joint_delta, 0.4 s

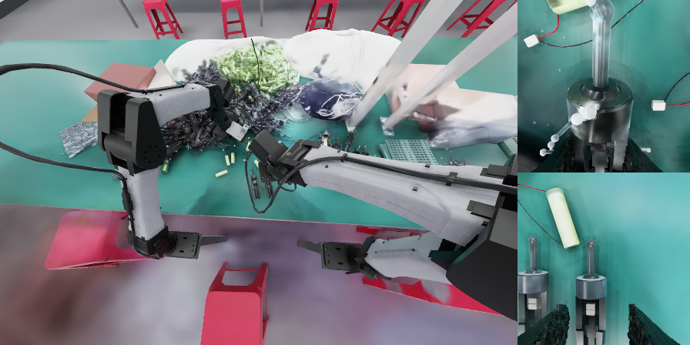R joints 51 100 65 -35 9 37, 261 -29 72, 33 15 -93, 23 -97 -7, 38. L joints -18 133 105 -53 6 101, 452 145 23, 11 -15 -98, -86 48 -17, 26. Camera 48 -14 563, 39 5 -92, 6 -100 -3

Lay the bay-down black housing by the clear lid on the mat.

R399494527478448295499 L560508544452663492474
